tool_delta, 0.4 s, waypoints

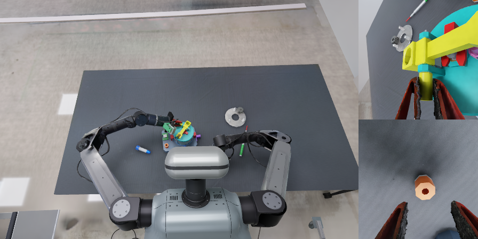R 170 1130 261, -5 100 -3, -86 -6 -50, 39. L -18 1010 419, 85 52 7, -39 71 -59, 12. Camera 1189, -2 92 40, 100 2 0

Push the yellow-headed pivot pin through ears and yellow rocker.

R500500500500500500501 L501505495507490491488
